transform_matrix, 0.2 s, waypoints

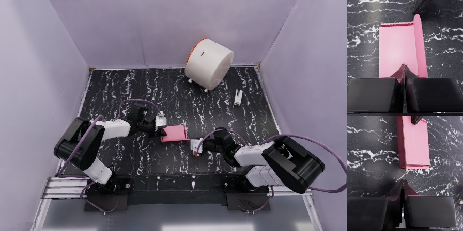R 211 -81 35, 33 83 -45, 81 -1 58, 0. L 244 61 45, 1 -88 -47, -100 -1 0, 0. Camera -127 16 856, 51 0 -86, -1 -100 0
right matrix: -0.479 0.813 0.331 0.211 0.557 -0.010 0.830 -0.081 0.678 0.582 -0.448 0.035; gripper: 0.000
left matrix: 0.007 -1.000 0.010 0.244 -0.472 -0.012 -0.882 0.061 0.882 0.002 -0.472 0.045; gripper: 0.000

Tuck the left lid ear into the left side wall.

right matrix: -0.484 0.820 0.305 0.212 0.555 0.018 0.831 -0.094 0.676 0.572 -0.464 0.040
left matrix: 0.007 -1.000 0.011 0.244 -0.472 -0.013 -0.882 0.061 0.882 0.001 -0.472 0.045
